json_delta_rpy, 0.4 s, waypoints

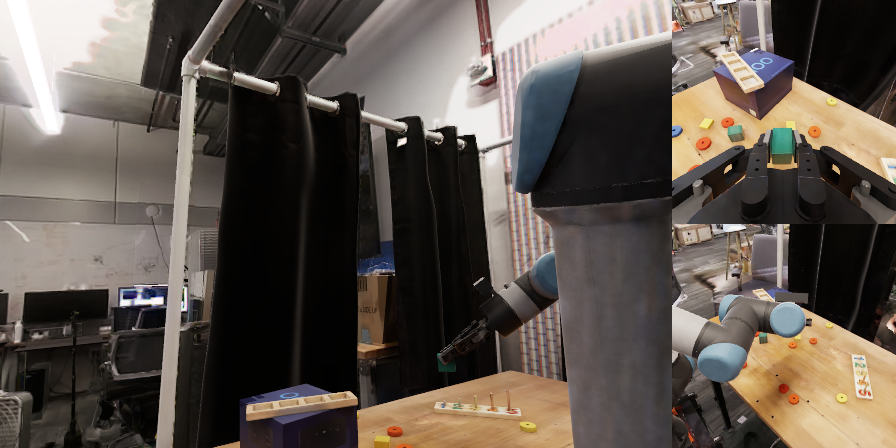R 496 -38 205, 55 60 -58, 73 -68 0, 22. Camera -144 500 369, 90 -41 15, -41 -91 -5

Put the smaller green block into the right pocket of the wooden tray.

{"arm": {"position": {"x": 66.4, "y": 136.9, "z": -11.1}, "rotation": {"roll": 0.2, "pitch": -0.2, "yaw": 23.8}, "grip": 0.00}}
